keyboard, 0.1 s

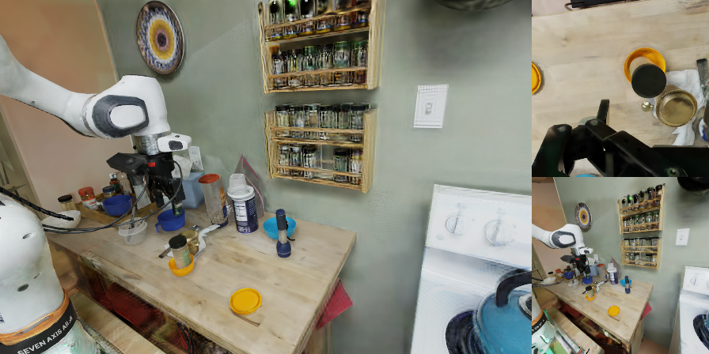R -290 330 657, 0 100 -1, -75 0 66, 86. Camera 540, -3 36 93, 100 8 0

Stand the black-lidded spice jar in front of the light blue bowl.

> f7 w1
